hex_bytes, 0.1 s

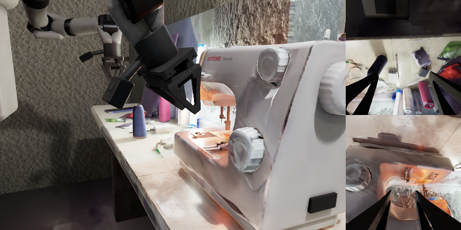R 25 72 441, 47 84 27, -49 -1 87, 39. L -211 72 940, 1 100 0, -35 1 94, 89. Camera 256, 0 20 98, 100 0 0

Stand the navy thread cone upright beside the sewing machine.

7FB8028128008008008E9800800800800800800034
